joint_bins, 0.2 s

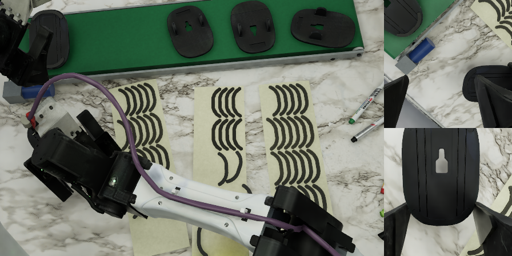R joints 71 145 127 -20 16 15, 263 299 73, 52 62 -59, 74 -67 -4, 80. L joints 14 110 108 -70 22 46, 405 373 176, 36 -27 -89, -58 -81 1, 87. Camera 4 0 852, 38 10 -92, 4 -99 -9

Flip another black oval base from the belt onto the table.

128 131 124 135 128 128 177 129 133 134 122 123 138 255
